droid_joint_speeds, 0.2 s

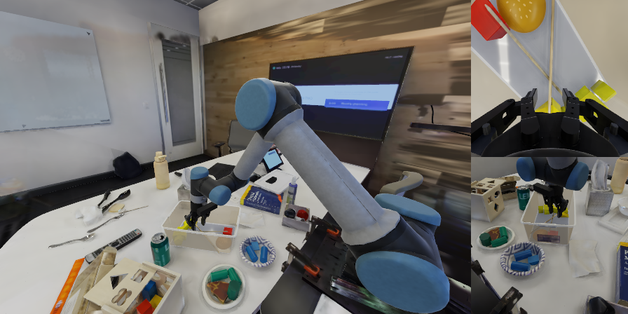R joints -180 -39 100 -156 -90 183, 644 139 47, 10 0 -100, 5 100 0, 44. Camera 75 534 645, 62 -71 -34, -74 -67 3

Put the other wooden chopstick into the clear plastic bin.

[-0.01, 0.00, 0.00, -0.02, 0.01, -0.04, 0.49]
